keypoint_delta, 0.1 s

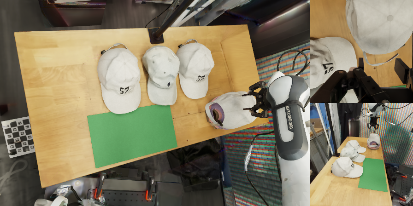R 669 647 115, 1 100 1, 4 1 -100, 50. Camera 886, 37 92 13, 93 -38 0

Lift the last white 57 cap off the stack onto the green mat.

R542503501491501491502499502
